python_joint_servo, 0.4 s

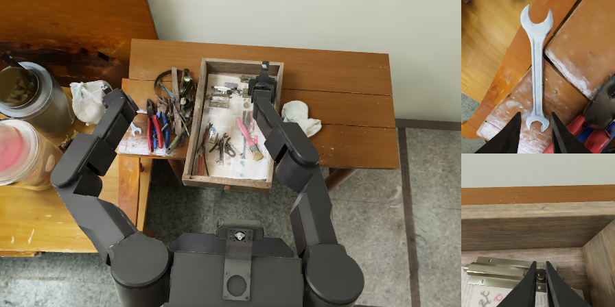R joints -61 -5 72 -19 -71 -26 13, 727 -76 38, 81 -4 -59, -5 -100 1, 10. L joints 56 -43 -63 64 81 57 -68, 524 412 53, 8 6 -100, 65 -76 1, 31. Camera 17 23 1231, 32 1 -95, 6 -100 1
right.servo_j([-1.069, -0.089, 1.261, -0.338, -1.242, -0.452, 0.234])
right.gripper.move(0.010)
left.servo_j([0.982, -0.742, -1.108, 1.110, 1.415, 0.987, -1.189])
left.gripper.move(0.031)

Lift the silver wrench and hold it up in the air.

right.servo_j([-1.069, -0.097, 1.261, -0.325, -1.243, -0.449, 0.239])
right.gripper.move(0.024)
left.servo_j([0.974, -0.740, -1.104, 1.104, 1.418, 0.985, -1.185])
left.gripper.move(0.032)
